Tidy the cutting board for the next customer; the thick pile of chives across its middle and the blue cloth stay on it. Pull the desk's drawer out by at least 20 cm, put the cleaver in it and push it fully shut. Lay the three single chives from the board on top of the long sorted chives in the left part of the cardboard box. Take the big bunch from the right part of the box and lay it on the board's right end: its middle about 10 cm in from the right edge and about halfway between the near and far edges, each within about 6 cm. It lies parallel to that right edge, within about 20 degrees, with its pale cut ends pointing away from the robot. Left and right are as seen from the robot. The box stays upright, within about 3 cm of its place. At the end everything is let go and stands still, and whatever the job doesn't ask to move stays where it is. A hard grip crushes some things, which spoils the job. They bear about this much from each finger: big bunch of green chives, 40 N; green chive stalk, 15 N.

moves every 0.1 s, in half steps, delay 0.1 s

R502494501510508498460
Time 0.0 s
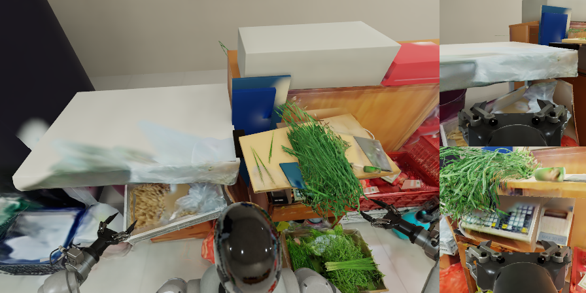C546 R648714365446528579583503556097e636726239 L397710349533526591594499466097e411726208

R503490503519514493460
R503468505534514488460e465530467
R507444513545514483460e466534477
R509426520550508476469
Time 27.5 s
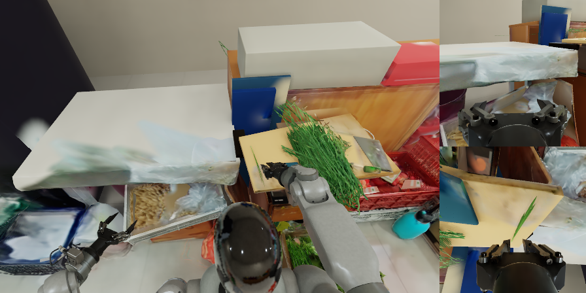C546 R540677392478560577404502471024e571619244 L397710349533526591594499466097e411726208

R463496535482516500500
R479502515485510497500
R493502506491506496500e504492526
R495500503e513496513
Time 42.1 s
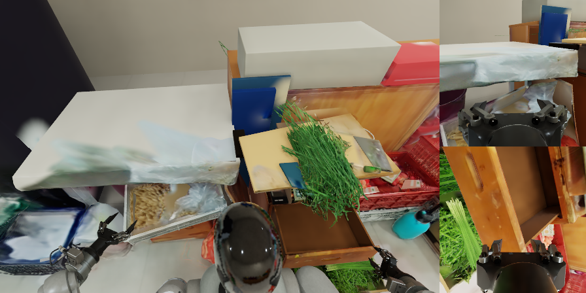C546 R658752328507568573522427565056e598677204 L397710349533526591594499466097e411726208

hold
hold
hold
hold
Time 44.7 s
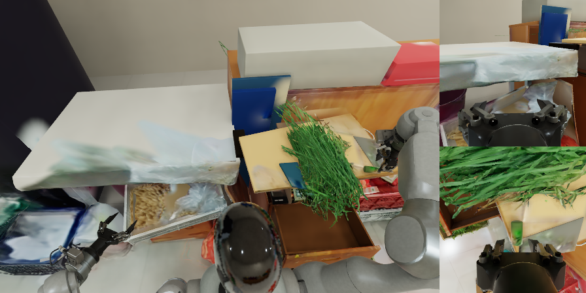C546 R654673384522594526516471594047e602618283 L397710349533526591594499466097e411726208

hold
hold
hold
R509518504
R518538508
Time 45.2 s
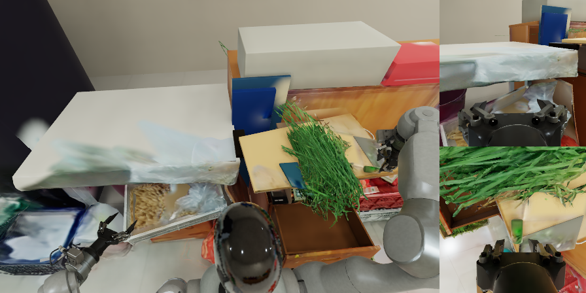C546 R655673384523594526516470594047e601618283 L397710349533526591594499466097e411726208

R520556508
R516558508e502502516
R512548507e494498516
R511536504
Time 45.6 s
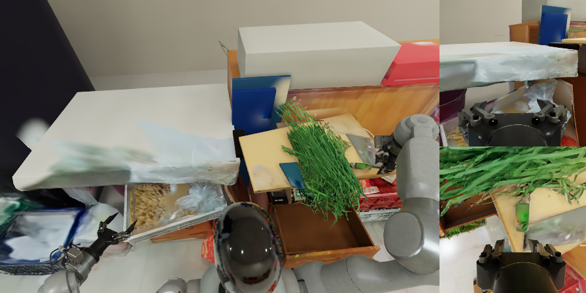C546 R658682387523594526516470594047e603618284 L397710349533526591594499466097e411726208

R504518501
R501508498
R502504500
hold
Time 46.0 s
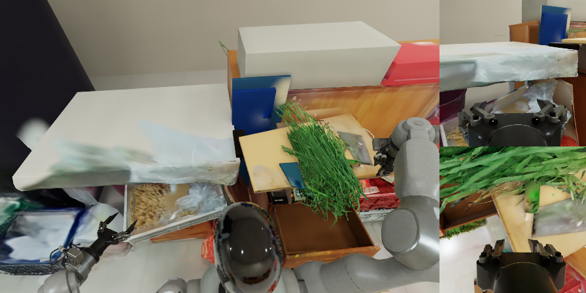C546 R659685387523594526516470594047e602618286 L397710349533526591594499466097e411726208

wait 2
R499494496
R497484495
R487458491
R479436489
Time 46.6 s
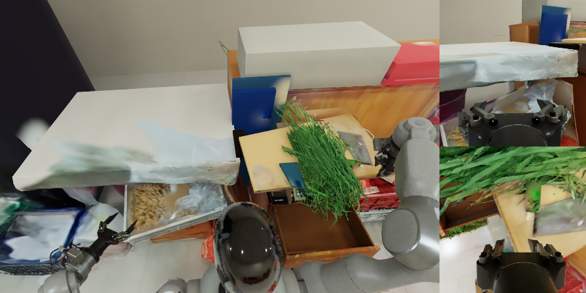C546 R659684386522594525516471594047e601618286 L397710349533526591594499466097e411726208

R452448515496500501500e457484527
R425474540490502502500e448484560
R423498549487502499500
R430504552489502498500
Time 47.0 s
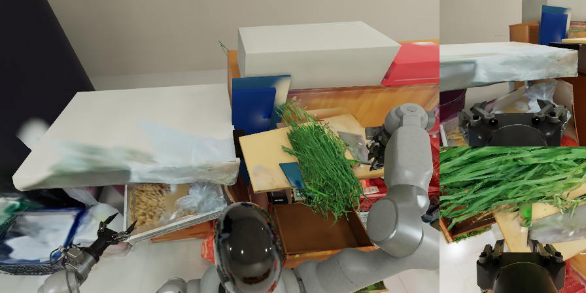C546 R648677389521596520518476595047e595616292 L397710349533526591594499466097e411726208

R461522534494500499500
R490532519
R505536505
R507538503
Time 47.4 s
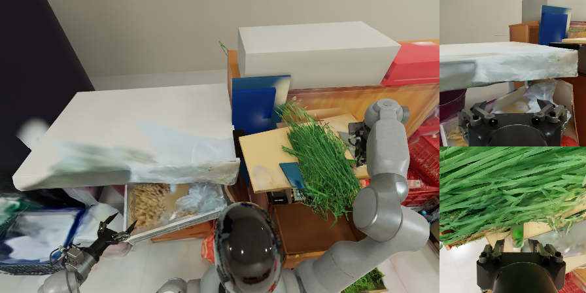C546 R641682396521596517518479596047e592616299 L397710349533526591594499466097e411726208

R504524501
R500510498
hold
hold
